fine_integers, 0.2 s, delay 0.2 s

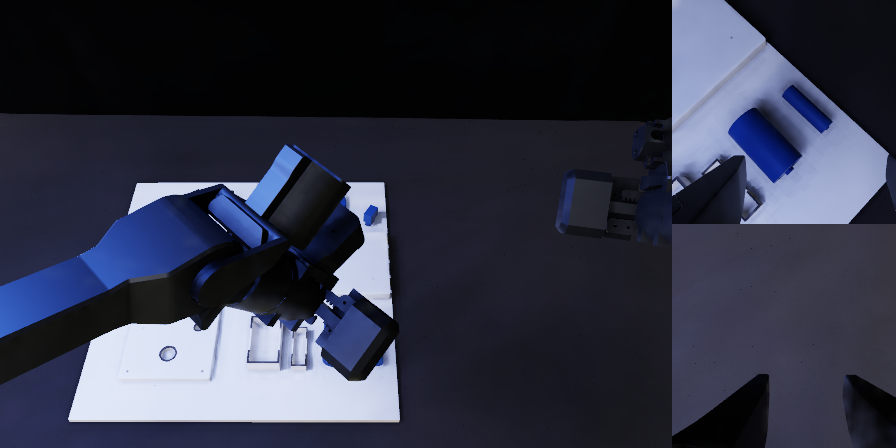R 332 -301 212, 69 -11 -71, -16 -99 0, 28. L 237 16 173, 40 -39 -83, -69 -73 1, 51. Camera -117 2 705, 65 2 -76, 2 -100 0
33156,-30100,21156,28417,-2274,11634,2756,23684,1574,17293,26097,-10346,7920,5097

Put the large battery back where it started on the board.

33145,-30084,21161,28420,-2275,11649,2824,23451,1540,17588,25785,-10696,8106,5084
